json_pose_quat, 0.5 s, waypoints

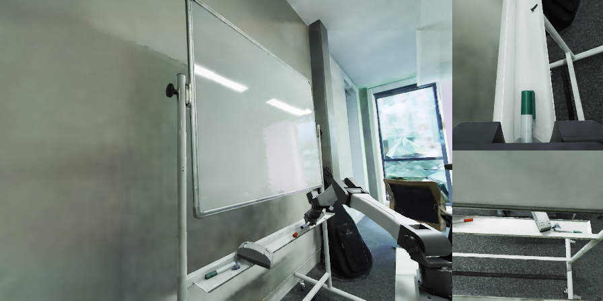R 492 -498 28, 41 -70 -58, -78 6 -62, 14. Camera 39 686 392, 69 -72 10, -72 -70 -3
{"arm": {"position": [0.492, -0.498, 0.028], "rotation": [0.039, 0.512, -0.726, 0.457], "gripper": 0.014}}

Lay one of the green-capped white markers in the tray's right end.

{"arm": {"position": [0.492, -0.500, 0.029], "rotation": [0.040, 0.508, -0.727, 0.461], "gripper": 0.000}}
